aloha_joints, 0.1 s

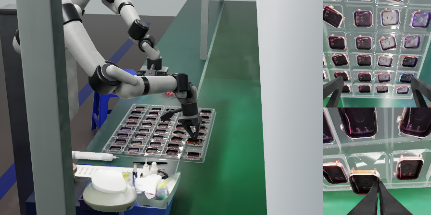R joints -39 16 -55 -81 -66 -33 -73, 477 13 47, 18 -3 -98, 12 99 -1, 2. L joints -54 74 -75 -141 -6 57 -58, 300 187 155, -1 1 -100, -100 -1 1, 89. Camera 633 -1735 830, -15 92 -36, 99 16 0
[-0.950, 1.290, -1.312, -2.465, -0.112, 1.003, -1.007, 0.99, -0.686, 0.278, -0.954, -1.416, -1.149, -0.570, -1.280, 0.02]

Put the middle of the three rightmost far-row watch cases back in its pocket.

[-0.950, 1.290, -1.312, -2.465, -0.112, 1.003, -1.007, 0.99, -0.681, 0.259, -0.953, -1.386, -1.181, -0.572, -1.253, 0.00]
